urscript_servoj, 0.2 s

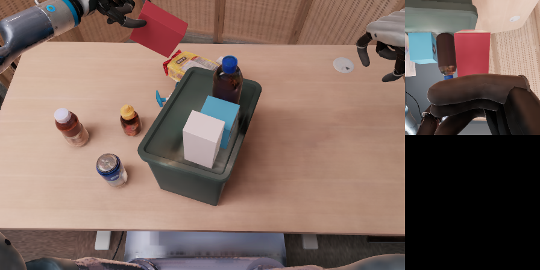R joints 82 -9 -18 -108 -117 20 63, 400 -326 410, -19 8 -98, 86 49 -13, 38, tips -27 93 113, -45 128 133, -46 75 91, -54 66 71, -70 67 55. L joints -61 -48 -13 -84 88 32 -74, 519 129 425, -12 -90 -42, 98 -18 11, 32, tips -5 94 117, 12 125 139, 18 75 88, 38 80 89, 57 85 83. Camera -1 -4 860, 48 1 -87, 3 -100 0
servoj([1.4333, -0.1518, -0.3228, -1.8894, -2.0471, 0.3548, 1.1042]) # right
rq_move(159) # right
set_thumb([-0.027, 0.093, 0.113]) # right
set_index([-0.045, 0.128, 0.133]) # right
set_middle([-0.046, 0.075, 0.091]) # right
set_ring([-0.054, 0.066, 0.071]) # right
set_little([-0.070, 0.067, 0.055]) # right
servoj([-1.0690, -0.8372, -0.2306, -1.4722, 1.5392, 0.5516, -1.2997]) # left
rq_move(173) # left
set_thumb([-0.005, 0.094, 0.117]) # left
set_index([0.012, 0.125, 0.139]) # left
set_middle([0.018, 0.075, 0.088]) # left
set_ring([0.038, 0.080, 0.089]) # left
set_little([0.057, 0.085, 0.083]) # left

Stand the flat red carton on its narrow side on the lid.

rq_move(143) # right
set_index([-0.045, 0.127, 0.133]) # right
servoj([-1.1052, -0.9434, -0.2405, -1.3909, 1.5727, 0.5786, -1.3971]) # left
rq_move(255) # left
